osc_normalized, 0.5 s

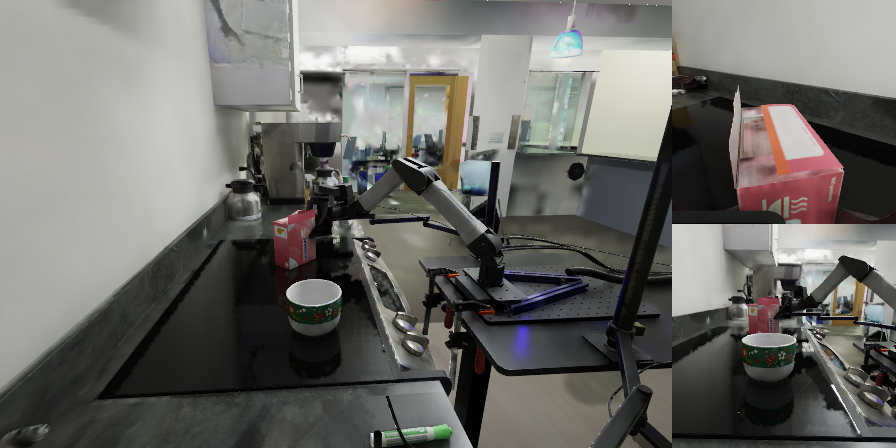R 521 -251 89, 83 56 -5, 56 -83 1, 73. Camera 500 814 441, -7 -95 -29, -100 8 0

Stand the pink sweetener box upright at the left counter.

[0.012, 0.016, -0.002, -0.002, -0.001, 0.004, -1.00]
